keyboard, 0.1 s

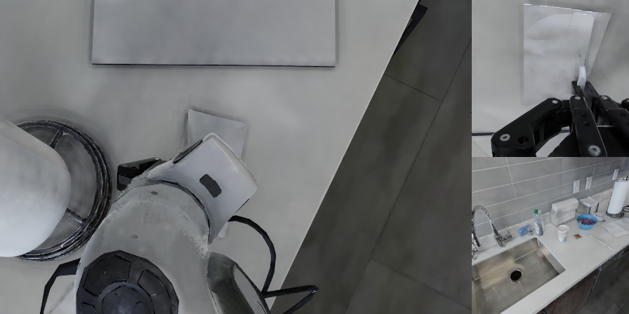R -55 724 122, 4 90 43, -100 0 10, 8. Camera 750, 0 98 18, 100 0 0

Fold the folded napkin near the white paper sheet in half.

> x8
